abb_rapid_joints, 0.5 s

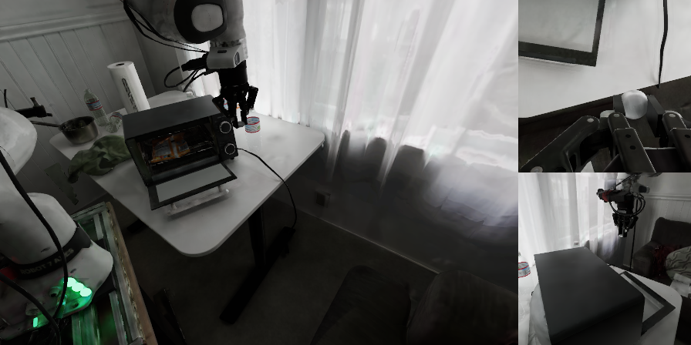R joints -20 -3 27 -132 1 130 97, 507 58 246, 1 0 -100, 100 1 1, 27. Camera 197 -503 565, 42 65 -63, 81 -59 -7
MoveAbsJ [-20.1,-3.1,26.6,-131.7,0.6,130.3,96.7], vmax, fine, tool0;
g_MoveTo 27.0;

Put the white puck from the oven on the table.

MoveAbsJ [-20.0,9.7,24.4,-130.6,-7.6,140.1,113.7], vmax, fine, tool0;
g_MoveTo 0.0;
